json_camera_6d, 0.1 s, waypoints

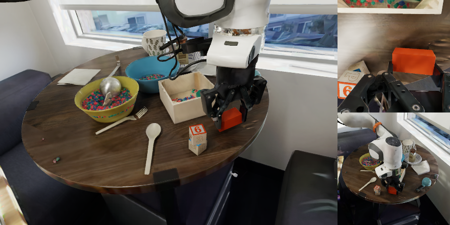R 142 19 489, 9 80 60, 95 -25 19, 61. Camera 362, -10 -79 -61
{"arm": {"position": [0.142, 0.019, 0.489], "rotation": [-0.298, -0.552, 0.779, 0.950, -0.249, 0.187], "gripper": 0.061}}

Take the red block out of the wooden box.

{"arm": {"position": [0.152, 0.030, 0.499], "rotation": [-0.301, -0.557, 0.774, 0.949, -0.255, 0.186], "gripper": 0.021}}
